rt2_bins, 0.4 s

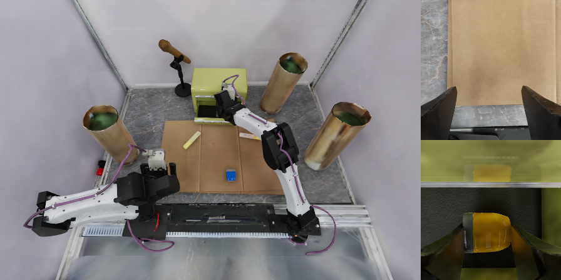R 527 -3 62, 78 3 -62, 3 -100 -1, 52. L 137 233 122, 76 5 -64, 8 -100 1, 75. Camera -98 6 853, 49 7 -87, 8 -100 -3

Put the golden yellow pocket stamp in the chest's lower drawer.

0 129 127 121 127 129 128 117 128 128 128 128 128 128 29
